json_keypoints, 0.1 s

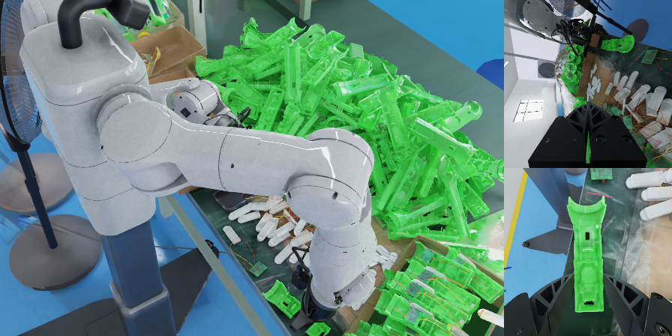R 236 -364 24, -5 25 -97, 98 20 0, 40. L 319 -107 191, 33 -82 -47, -35 35 -87, 0. Camera -205 -829 1141, 37 59 -71, 85 -53 0
{"right": {"points": [241.5, -393.3, 140.0, 206.4, -369.8, 23.7, 265.6, -357.7, 24.0]}, "left": {"points": [279.7, -8.5, 246.8, 315.9, -103.2, 182.0, 323.0, -110.4, 199.6]}}

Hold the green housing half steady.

{"right": {"points": [240.5, -389.0, 139.2, 225.7, -361.1, 23.0, 245.4, -357.4, 23.1]}, "left": {"points": [279.8, -8.5, 247.0, 316.0, -103.3, 182.2, 323.0, -110.4, 199.6]}}
